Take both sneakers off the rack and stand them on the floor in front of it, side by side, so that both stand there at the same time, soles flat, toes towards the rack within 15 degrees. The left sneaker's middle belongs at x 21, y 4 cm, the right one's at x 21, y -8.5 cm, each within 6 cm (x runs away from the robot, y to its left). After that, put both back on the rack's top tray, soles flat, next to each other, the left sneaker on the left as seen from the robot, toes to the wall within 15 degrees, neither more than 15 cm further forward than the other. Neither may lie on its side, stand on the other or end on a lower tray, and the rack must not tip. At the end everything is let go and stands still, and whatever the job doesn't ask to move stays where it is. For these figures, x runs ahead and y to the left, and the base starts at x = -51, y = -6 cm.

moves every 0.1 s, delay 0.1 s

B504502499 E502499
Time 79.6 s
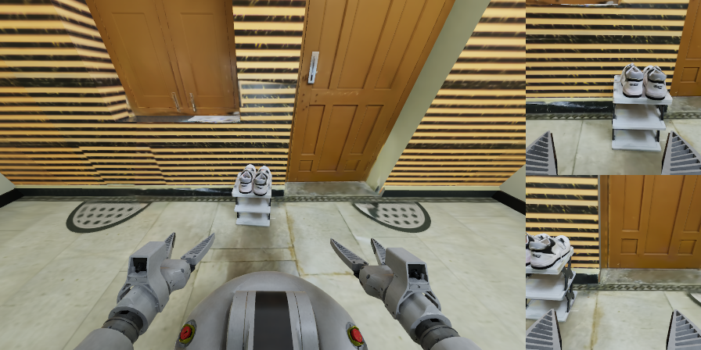C533 R578611329503538593600497498119e554557169 L448607332503535594600499498119e443555169 E500533

B509505500
B513507500
B516510500
B518511500
B519512500
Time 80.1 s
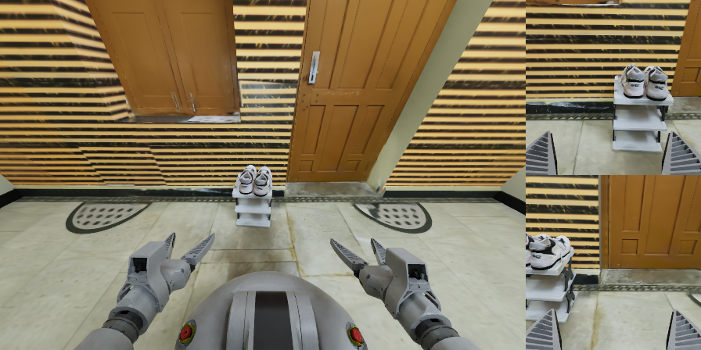C534 R573616326502538593600497498119e550562165 L444613329503535594600499498119e439560165 E500533

B519512500
B519512500
B519512500
B519512500
B519512500
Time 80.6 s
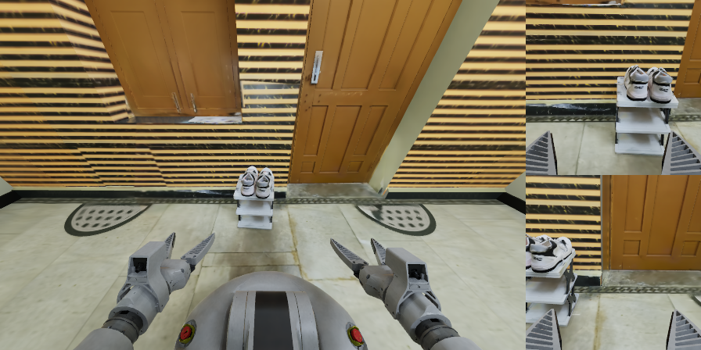C533 R570618327502538593600497499119e548564167 L441615330502535594600499498119e436562167 E500533

B519512500
B520512500
B520512500
B520512500
B519512500
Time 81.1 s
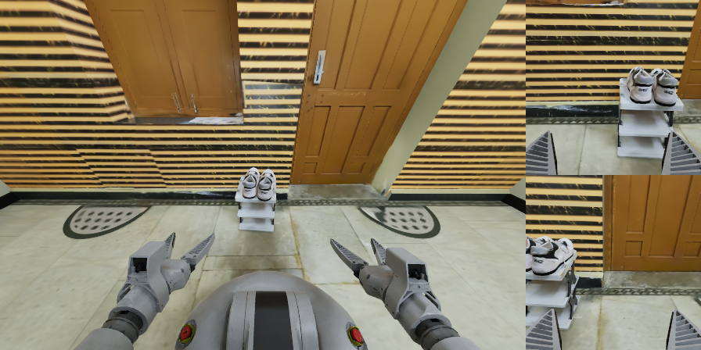C533 R574614328501538593600497500119e554561168 L445611329501535594600499500119e442559165 E500533

B519512500
B519512500
B519512500
B519512500
B519512500
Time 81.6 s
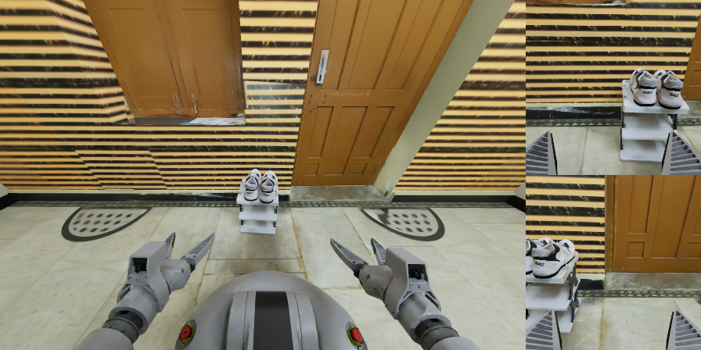C533 R574613321502538593600497499119e552559161 L444610323502535594600499498119e440557160 E500533

B519512500
B519512500
B520512500
B520512500
B520512500
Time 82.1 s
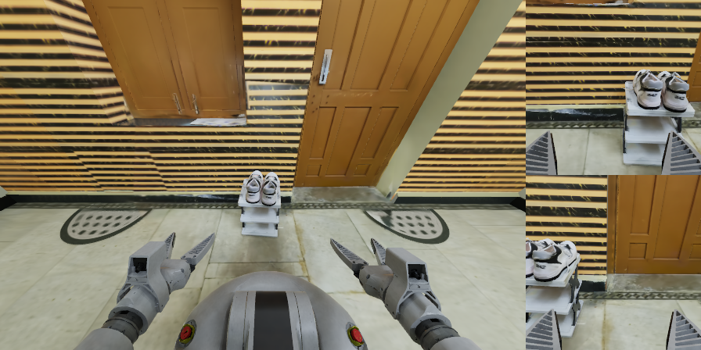C533 R568614323502538593600497499119e546561162 L439611325502535594600499498119e434559162 E500533

B519512500
B519512500
B519512500
B519512500
B519512500
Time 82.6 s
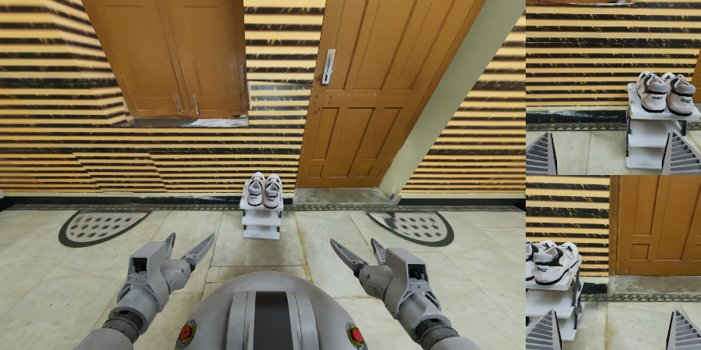C534 R574616324502538593600497499119e552563163 L445613326502535594600499498119e441561162 E500533

B519513500
B519513500
B519512500
B520512500
B520512500
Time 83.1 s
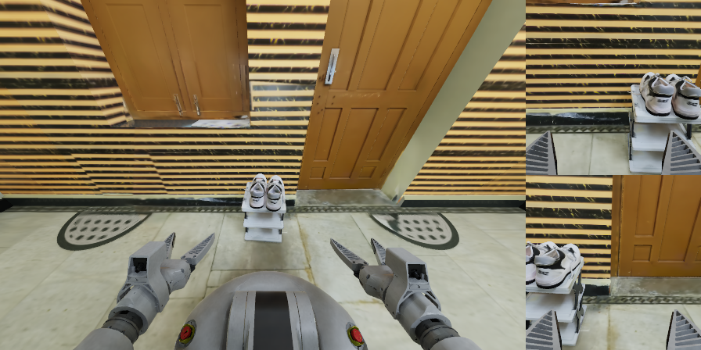C532 R573608331501538593600497500119e552555171 L443605332501535594600499499119e440553169 E500533

B520512500
B519512500
B515510500
B511507500
B507504500
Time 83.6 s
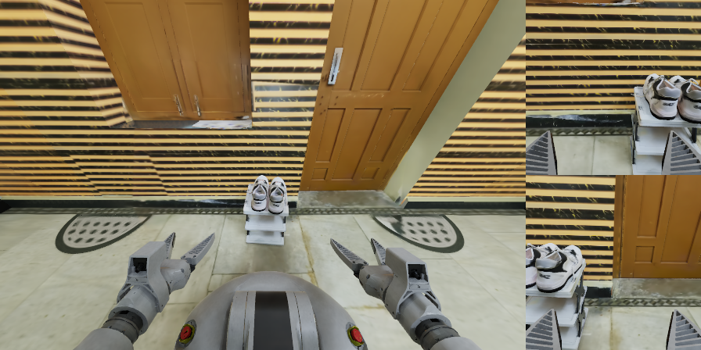C534 R571616323503538593600497498119e548563163 L441613326503535594600499498119e436561163 E500533

hold
hold
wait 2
R497501506500499500491 L502501507500501500492
R495502512499497500491 L504503513499503500492
R489504525498494500487 L509505528498506501488
